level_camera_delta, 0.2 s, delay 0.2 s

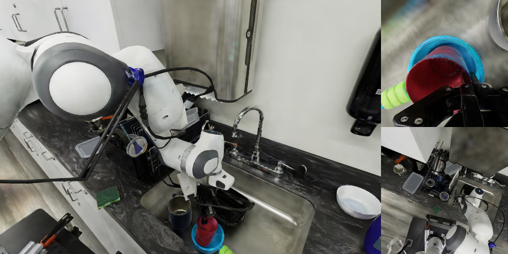R 27 672 454, -10 96 -27, -23 24 94, 5. Camera 742, -2 51 86, 100 4 0

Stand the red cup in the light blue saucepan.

R500500498500500499495
